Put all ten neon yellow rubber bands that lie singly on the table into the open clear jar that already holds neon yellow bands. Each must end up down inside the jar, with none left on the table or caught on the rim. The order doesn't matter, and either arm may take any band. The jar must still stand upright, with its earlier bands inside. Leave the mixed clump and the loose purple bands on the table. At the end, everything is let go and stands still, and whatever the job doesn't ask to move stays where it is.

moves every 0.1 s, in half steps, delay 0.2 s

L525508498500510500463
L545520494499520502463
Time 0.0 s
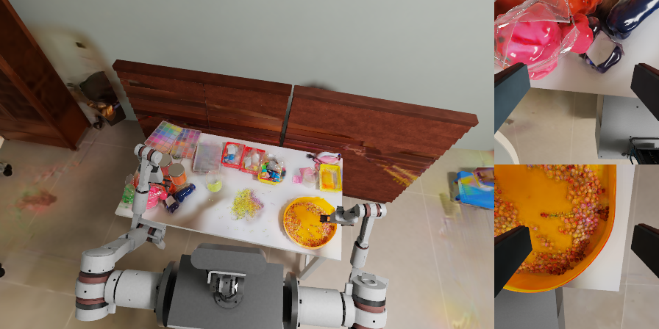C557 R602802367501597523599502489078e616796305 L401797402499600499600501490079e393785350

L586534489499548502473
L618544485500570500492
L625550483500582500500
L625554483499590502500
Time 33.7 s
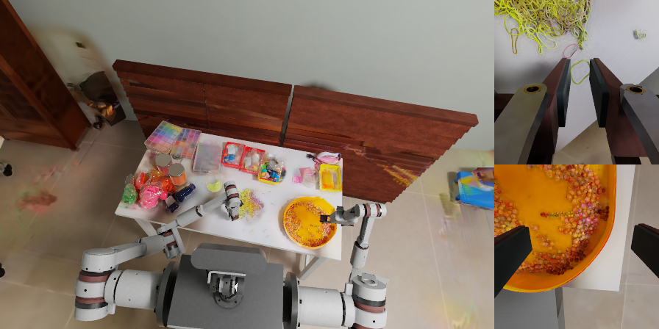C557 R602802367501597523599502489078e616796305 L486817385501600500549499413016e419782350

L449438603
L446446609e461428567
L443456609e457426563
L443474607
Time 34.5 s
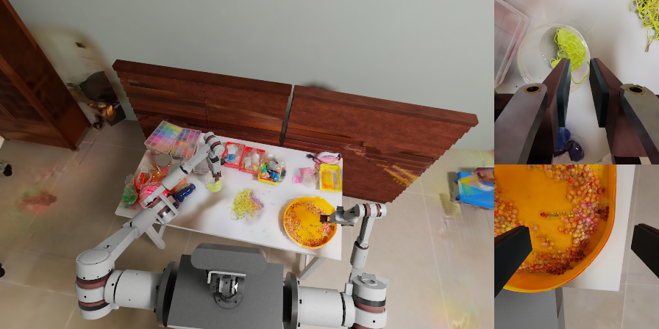C557 R602802367501597523599502489078e616796305 L464802428501600501550500413016e408759371

L496502505
hold
hold
hold
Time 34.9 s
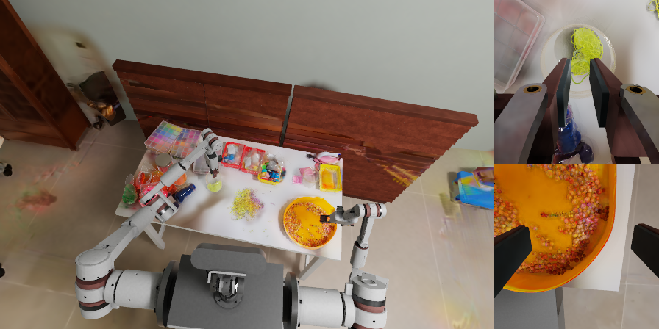C557 R602802367501597523599502489078e616796305 L463804430501600501550500413016e407759371

L500522500
L499544502
L498566499
L500582497
L498566496
L497542497
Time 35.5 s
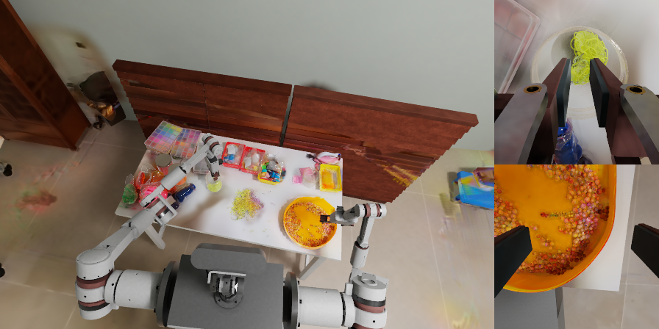C557 R602802367501597523599502489078e616796305 L463816430502600501550500413016e406762370

L498520499
L498506499
hold
hold
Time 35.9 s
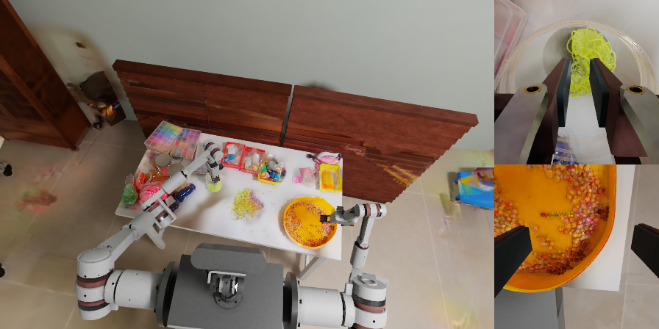C557 R602802367501597523599502489078e616796305 L463822430501600500550499413016e406765368

L500500500500500500514
L500498500500500500510
L500474500500500500508
L500448500
L504408498500496500500
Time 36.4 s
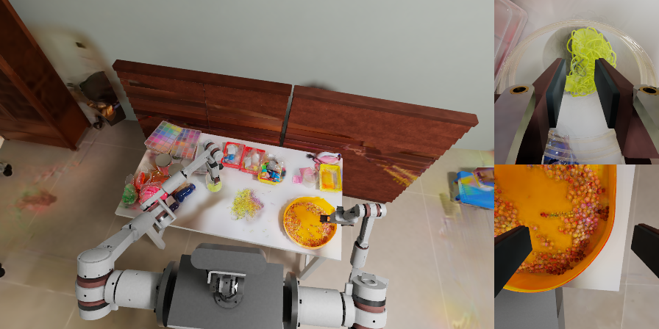C557 R602802367501597523599502489078e616796305 L463820430501600500550500413025e406763369

L507378495500492500500
L531408461503482500500
L554450425503474500500
L569502401498470499500
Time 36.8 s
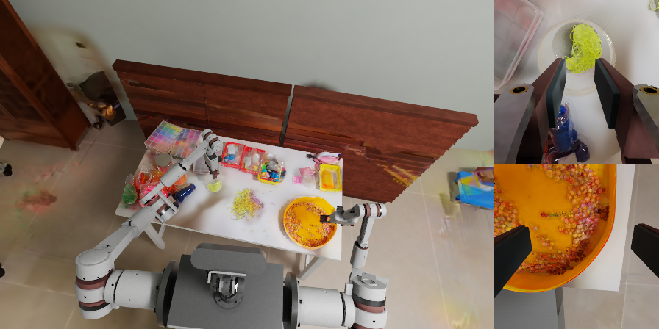C557 R602802367501597523599502489078e616796305 L464799426500600501558501418025e410761370

L575534390498464499500
L575554388498460499500
L573560389500460497500e536562439
L573564386500462500500e529556441
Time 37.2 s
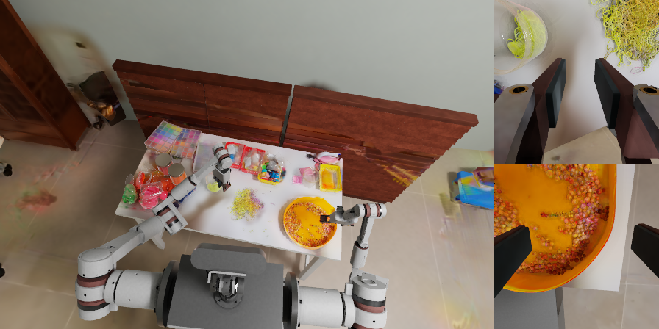C557 R602802367501597523599502489078e616796305 L479804404501600500579500439025e420771361

L569566391499462502500
L568560392498466499500
L565554395498472499500
L549538421498482499500e522522459
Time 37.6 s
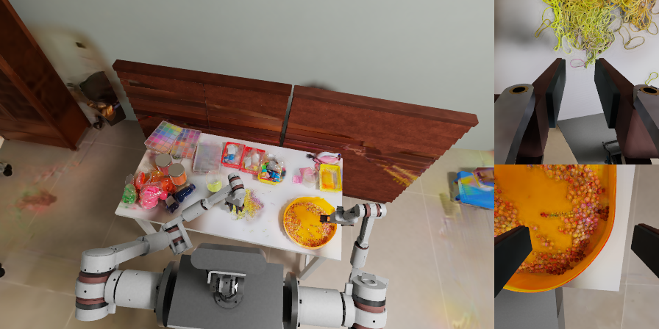C557 R602802367501597523599502489078e616796305 L494818381500600500594500465025e428782347

L533520449500490500500e510508482
L514508478
L502502494
hold
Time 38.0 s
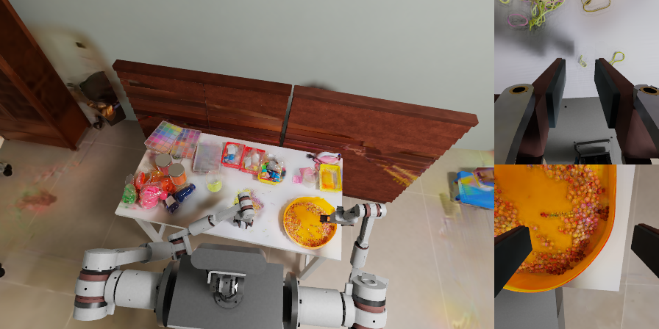C557 R602802367501597523599502489078e616796305 L502823369501600500597500474025e433787339

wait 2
L500518500
L502536501
L500538500
L500536500
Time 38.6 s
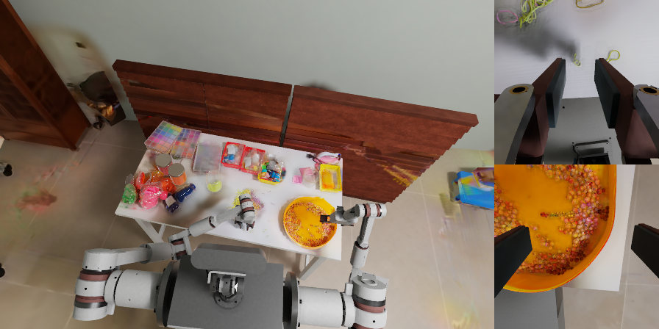C557 R602802367501597523599502489078e616796305 L503827369501600500597499475025e432788338

L500526500
L497516500
L498508499
hold
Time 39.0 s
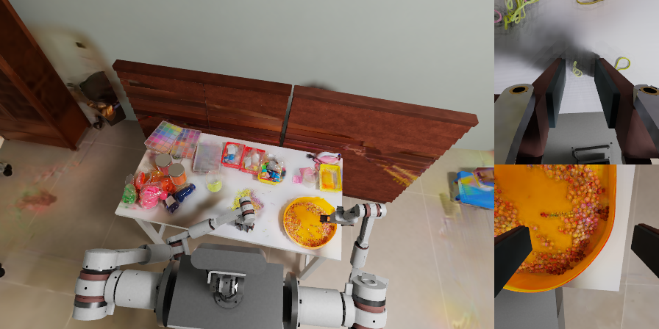C557 R602802367501597523599502489078e616796305 L503832369501600500597499475025e430789337

hold
hold
L500500500500500500475
L500500500500500500475
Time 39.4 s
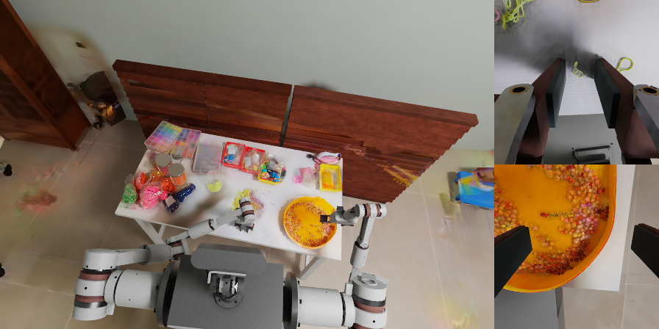C557 R602802367501597523599502489078e616796305 L503832369501600500597499475025e430789337

L502498501498500499486
L500500500500500500495
L500500500500500500495
L500502500500500500495
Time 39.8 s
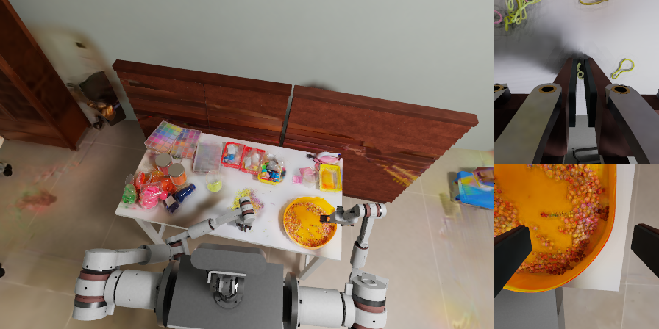C557 R602802367501597523599502489078e616796305 L502832369501600500597499474006e430789338

hold
L494480510
L486460522
L467438554
L450422581
L440422596
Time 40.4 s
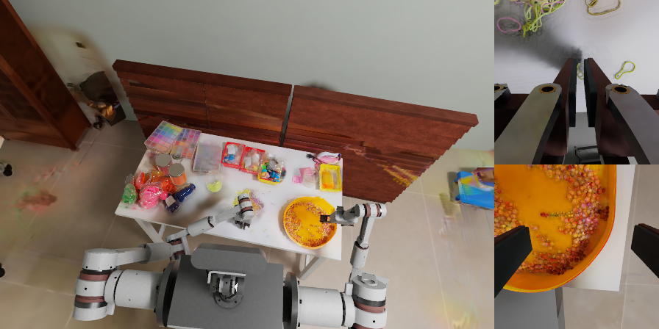C557 R602802367501597523599502489078e616796305 L499825374501600500596499474006e429786342

L437428599e459444578
L435434605e450436581
L429438611
L428450609
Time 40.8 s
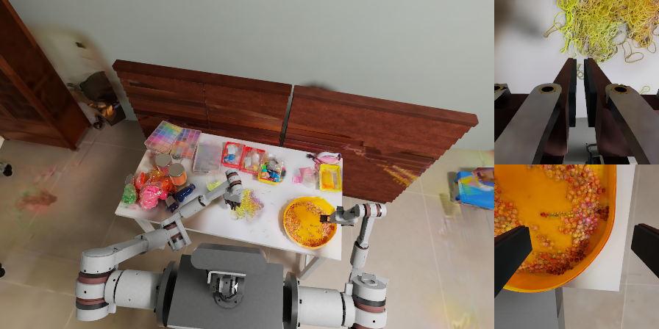C557 R602802367501597523599502489078e616796305 L486810395501600500596499474006e423776356

L428458612
L429476608
L430490603e451444542
L448504574e463460529
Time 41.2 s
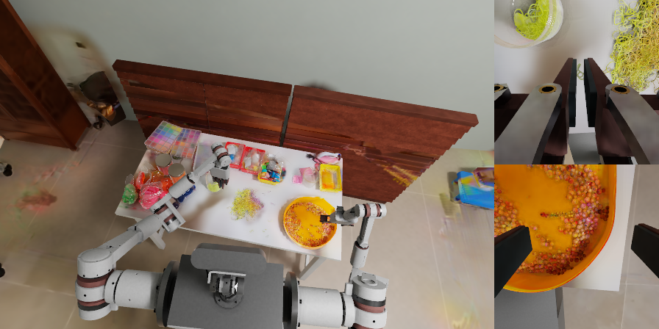C557 R602802367501597523599502489078e616796305 L471801419501600501596499474006e414764367

L464510548
L485508521
L497500503
hold
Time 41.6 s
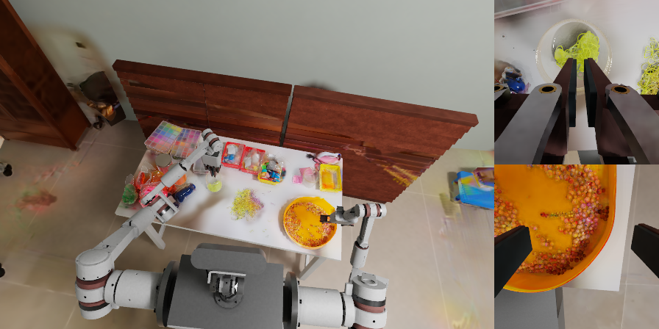C557 R602802367501597523599502489078e616796305 L463803430501600501597499474006e408758372

hold
L499522502
L497544500
L497566497
L498582499
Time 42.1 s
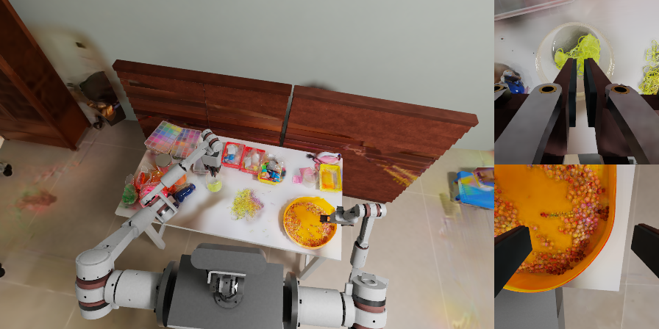C557 R602802367501597523599502489078e616796305 L463807430501600501597499474006e407760371

L497564497
L497542497
L498520499
L498506499
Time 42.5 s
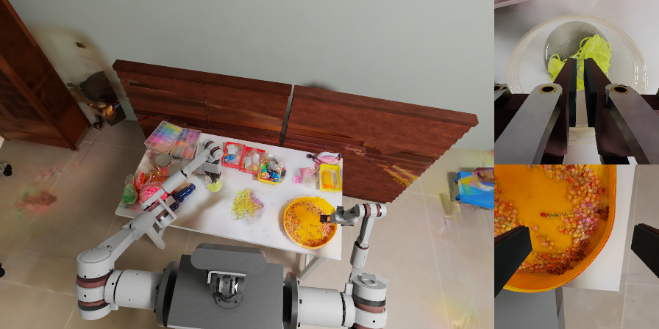C557 R602802367501597523599502489078e616796305 L463821430501600501597499474006e406765368

hold
hold
L500498500500502500525
L500498500500500500525
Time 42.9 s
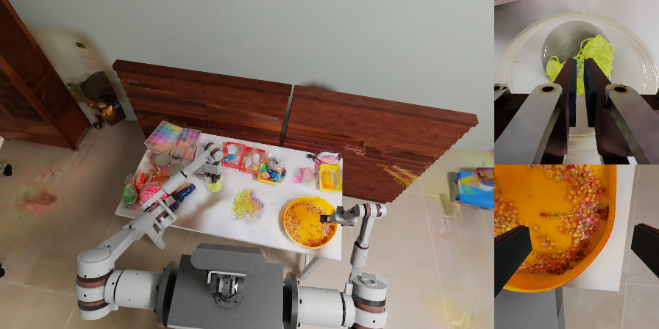C557 R602802367501597523599502489078e616796305 L463822430501600500597499474006e406765368

L500476500500500500519
L501454498
L503414500
L504380498500502500500
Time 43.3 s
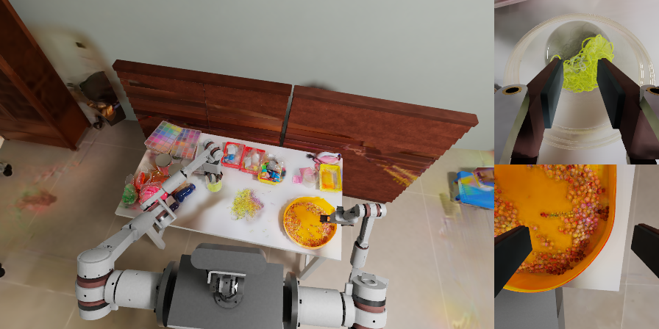C557 R602802367501597523599502489078e616796305 L462817430500600500596500474029e407763369

L530396471501510498500
L552424439501514498500
L571470413500518500500
L582504401500520500500
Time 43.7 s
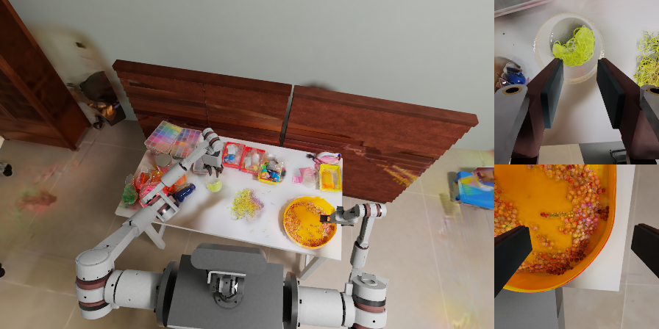C557 R602802367501597523599502489078e616796305 L467796423501600500595499469029e411759371

L581528396500522500500
L581538398500524500500
L577548400500524500500e530532471
L576552402500522500500e529532469
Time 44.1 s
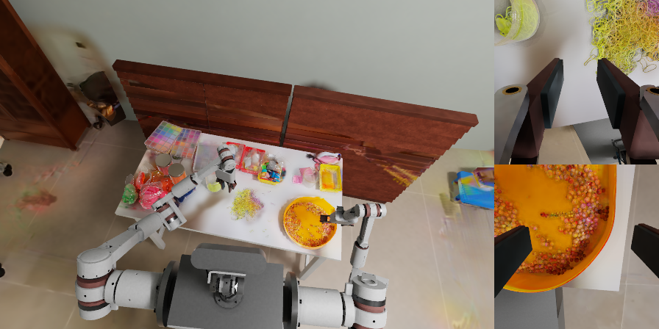C557 R602802367501597523599502489078e616796305 L487801398501600500587499452029e421766365

L572558403500522500500
L575562403498522499500
L567564410499518502500
L563562417499516502500
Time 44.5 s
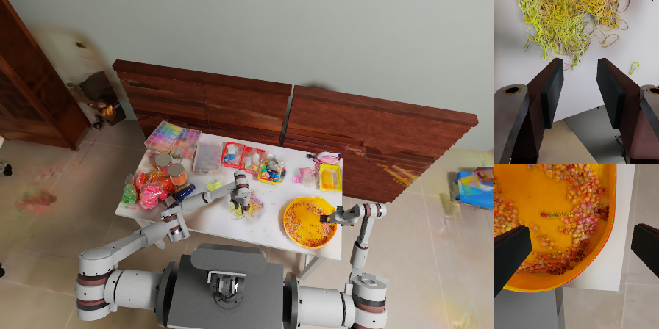C557 R602802367501597523599502489078e616796305 L501812380501600500580499439029e427772358

L543546440500510500500e535532453
L527530462500506500500e526528457
L514516480
L502504494
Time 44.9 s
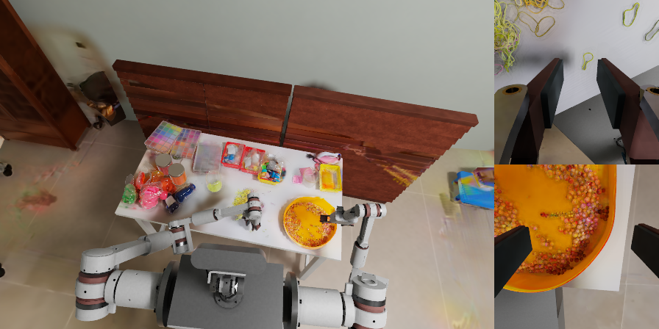C557 R602802367501597523599502489078e616796305 L511823367501600500574500433029e433778350

hold
hold
L500518500500506500495
L499536502500514500495
L496538502500514500500
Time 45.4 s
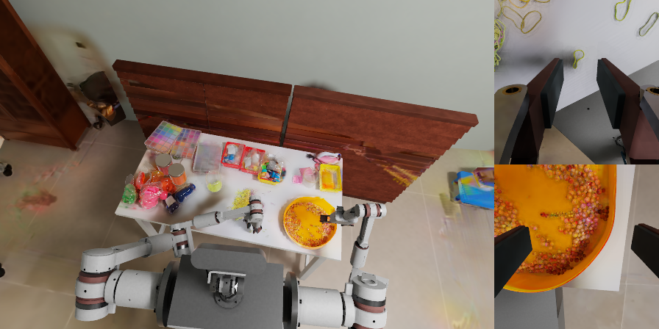C557 R602802367501597523599502489078e616796305 L512824367501600500573499431028e434780348

L497536500500510500500e501522474
L499526502e509522468
L501516496
L500506497
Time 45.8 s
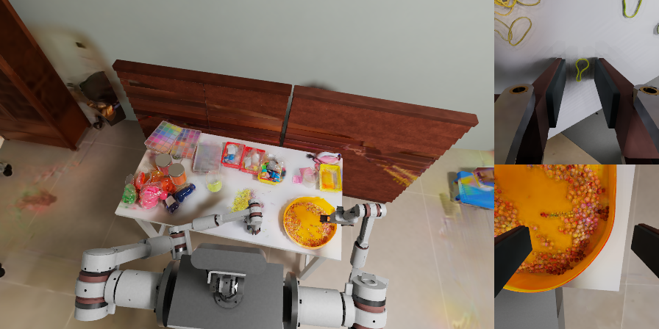C557 R602802367501597523599502489078e616796305 L512832367501600500567499426025e433782346

hold
hold
hold
L500502500500502500475
L500502500500502500475
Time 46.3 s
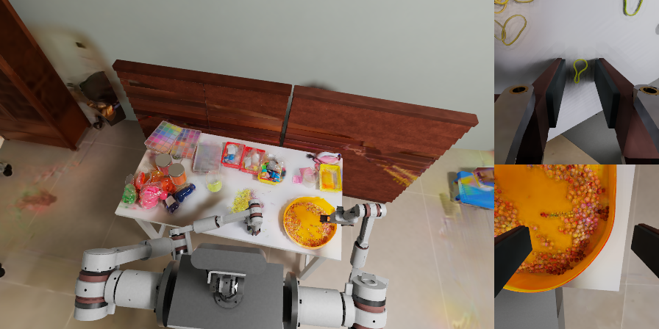C557 R602802367501597523599502489078e616796305 L512832367501600500567499426025e433783344

L501502498500500500486
L497502500499498502489e506506490
L497498500500500500489e506504490
L501500498500500500489
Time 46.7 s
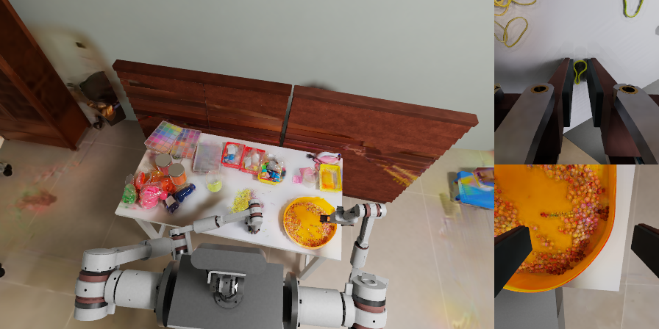C557 R602802367501597523599502489078e616796305 L512832367501600500567500426011e434783344

hold
hold
L494480508
L488460514
L471442541
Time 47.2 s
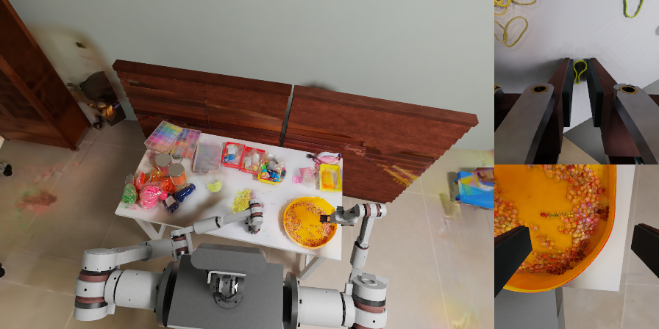C557 R602802367501597523599502489078e616796305 L511831367501600500567499426011e434783344

L450428565
L437432583
L433440590
L428448594
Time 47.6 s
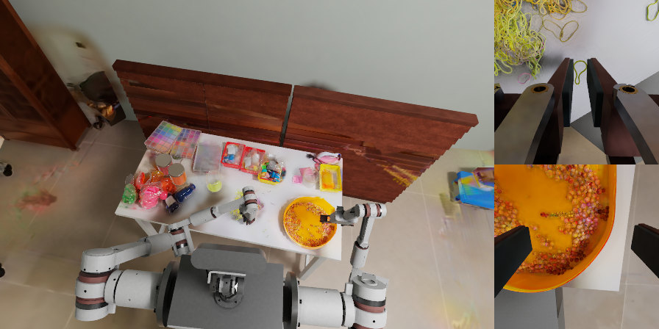C557 R602802367501597523599502489078e616796305 L502817379501600500566499425011e430778351

L427452595
L425458597
L426462600
L423470600e439448550
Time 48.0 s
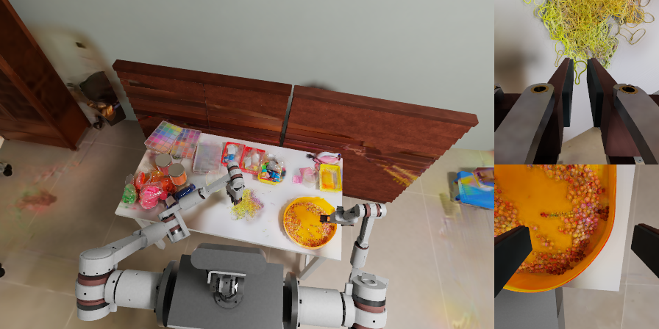C557 R602802367501597523599502489078e616796305 L486807400501600500566500425011e420770362

L421476598e440448546
L424484593
L433492585
L451500561
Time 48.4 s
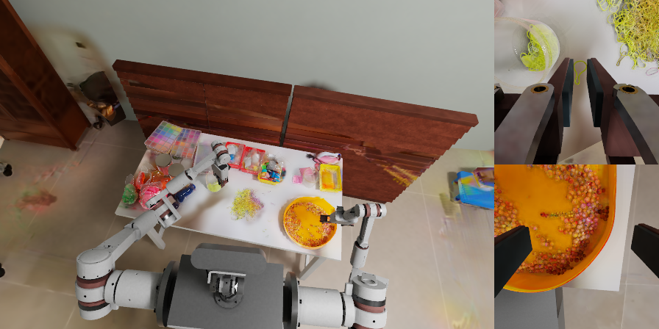C557 R602802367501597523599502489078e616796305 L470802420501600500566500425011e410761370

L468502538
L484502518
L496500505
hold
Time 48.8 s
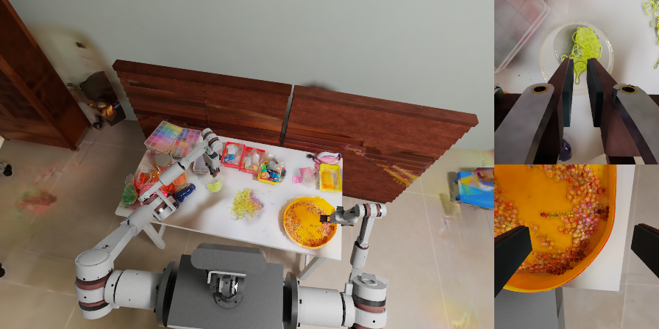C557 R602802367501597523599502489078e616796305 L462803430500600500567500426011e405756373

hold
L500524500
L501546498
L498568499
L498584499
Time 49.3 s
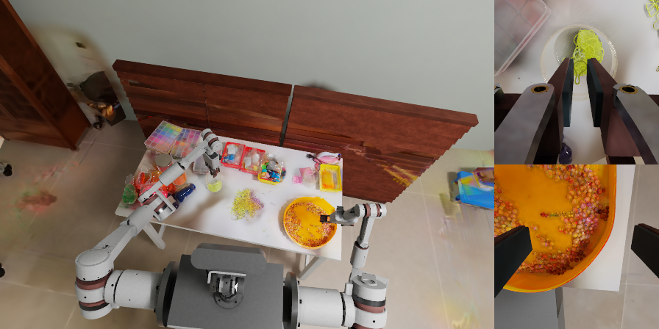C557 R602802367501597523599502489078e616796305 L463807430501600500567500426011e405758372

L498566496
L498544496
L498522499
L498506499
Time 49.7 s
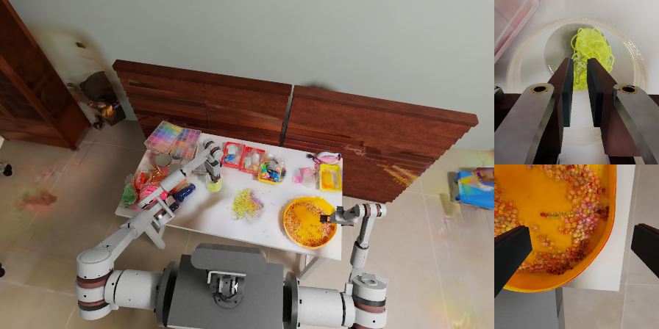C557 R602802367501597523599502489078e616796305 L463821430501600500567500426011e404763369

hold
hold
R478500505498492499460 L500500500500500500517
R455500509497482497460 L500498500500500500517
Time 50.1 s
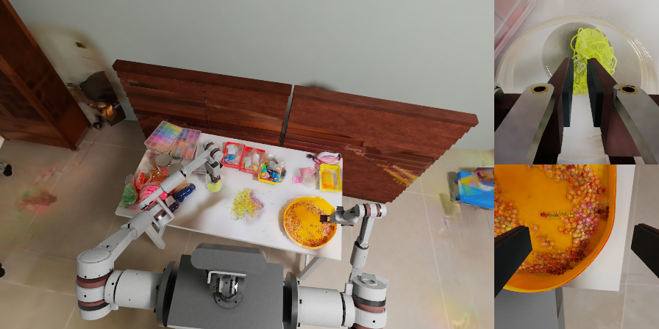C557 R601802367501597523599502489073e615796306 L463822430501600500567499426012e404764369

R418500519495460496464 L500474500500500500514
R387500525494440495483 L500450500
R374504527491428492500 L497412500
R373508529491420489500 L493382496
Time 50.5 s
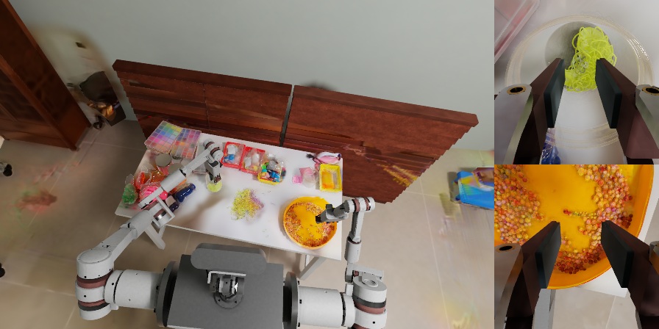C557 R585802370497598519598499517031e611795313 L462817430500600500567500425026e404762370

R373514529492416491500 L459392471501498498500
R374520527489414491500 L426414445501496498500
R379532525489418491500 L407440431500496500500
R381542525491420489500 L399454424500496500500
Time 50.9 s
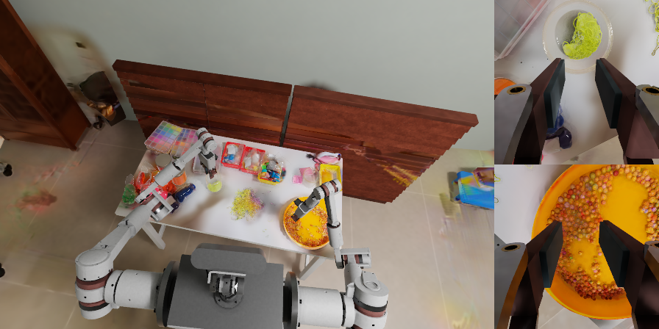C557 R558806376495599509567497574031e602790326 L454794423501600500568500426026e399759372

R407558520492434491500 L400472426501496498500e443546465
R429570516492448494500 L403482428501496498500e447548460
R461558506495466496500 L430492446
R486542501497482497500 L455498467
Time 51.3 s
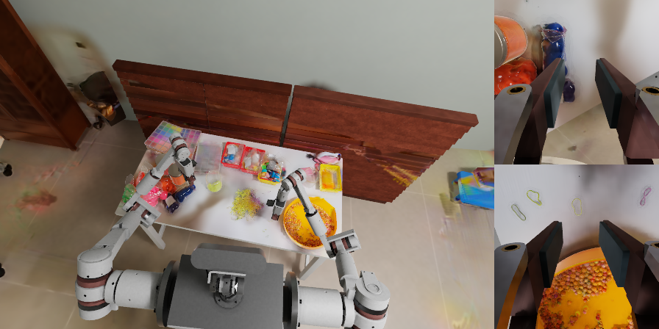C557 R537818381498600501521499598031e594786334 L432787406501600500570500428026e387766366

R497522500498492499500 L477500483
R501506498 L495500496
hold
hold
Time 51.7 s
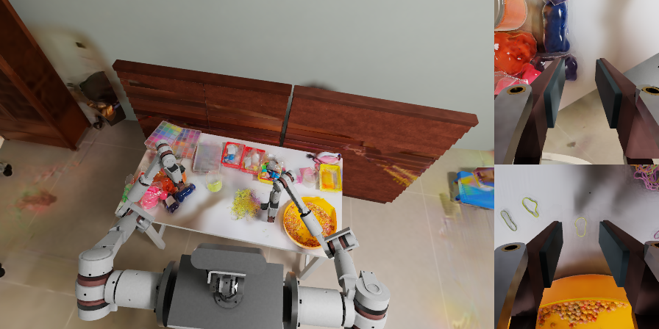C557 R534824381499600500513500599031e593786333 L426787402501600500570500428026e382770363

hold
R502514501
R504530501
R507532498
R504528498
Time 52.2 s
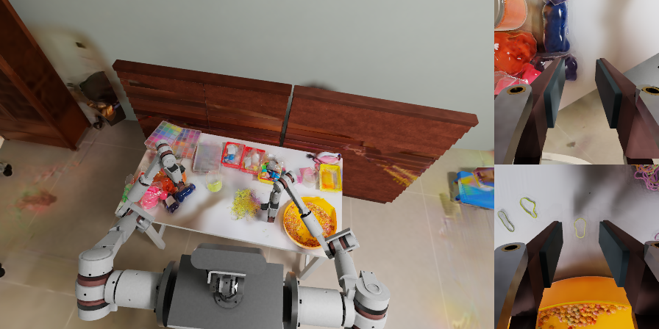C557 R534826382499600501513500599031e593787332 L426787402501600500570500429026e382770363

R501520498
R501514498
R501506498
hold
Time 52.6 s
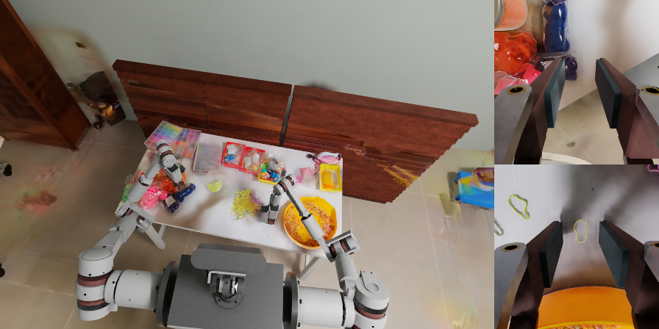C557 R535831381499600500513500599031e594788330 L426787402501600500570500429026e382770363

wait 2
R500502500
R500504500
R500504500
R500506500
R500506500
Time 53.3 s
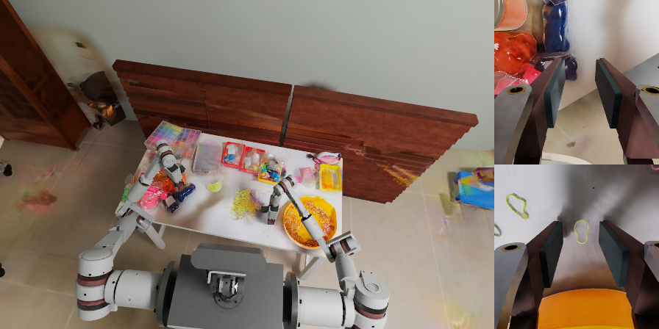C557 R535832381499600500513500599031e595789330 L426787402501600500570500429026e382770363

R500506500
R500504500
R500504500
R500506500
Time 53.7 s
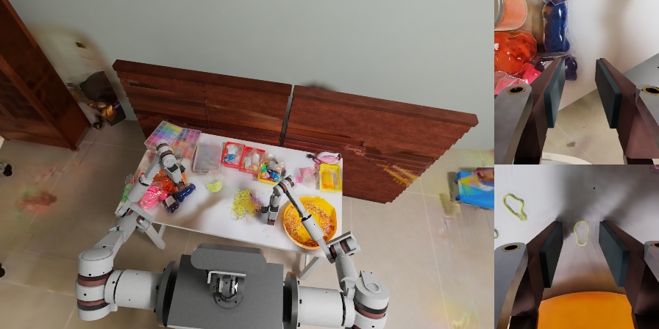C557 R535833381499600500513500599031e595789329 L426787402501600500570500429026e382770363

R500506500
R500500500
R500500500500500500495
R500500500500500500495
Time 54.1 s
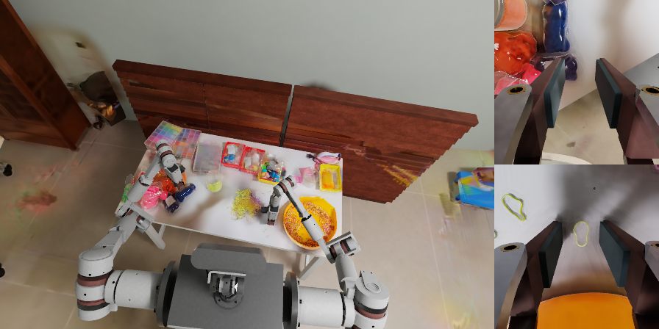C557 R535833381499600500512500599032e595789329 L426787402501600500570500429026e382770363

hold
R500498500
R501496498
hold
